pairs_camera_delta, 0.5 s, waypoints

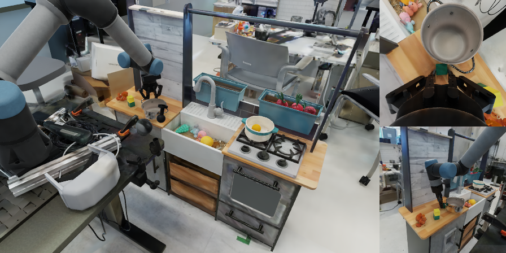R -203 -137 1365, 11 92 39, -91 25 -34, 28. Camera 758, 0 -79 -62

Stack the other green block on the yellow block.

position x=-26 y=-47 z=-27 rotation rx=+0.0 ry=-0.1 rz=-0.1 grip=-28
